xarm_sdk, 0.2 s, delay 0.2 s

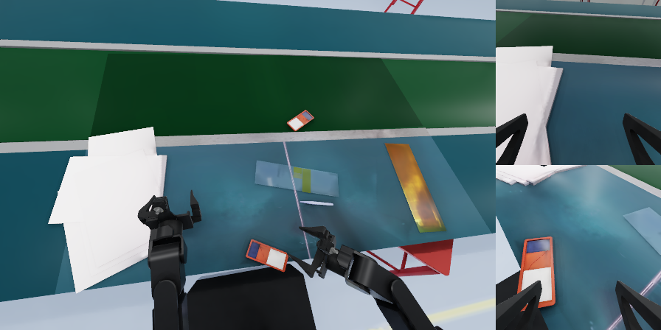R 282 -104 63, 54 65 -53, 78 -62 3, 80. L 450 233 81, 93 2 -36, 3 -100 2, 99. Camera 272 111 647, 41 -17 -90, -15 -98 12
right.set_servo_cartesian([281.9, -104.0, 63.4, 176.5, -57.7, 54.3])
right.set_gripper_position(683)
left.set_servo_cartesian([449.7, 233.3, 81.4, 176.1, -68.7, 5.4])
left.set_gripper_position(845)

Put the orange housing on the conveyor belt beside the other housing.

right.set_servo_cartesian([238.7, -73.9, 48.3, 179.7, -55.1, 62.6])
right.set_gripper_position(680)
left.set_servo_cartesian([449.7, 233.3, 81.2, 176.1, -68.6, 5.4])
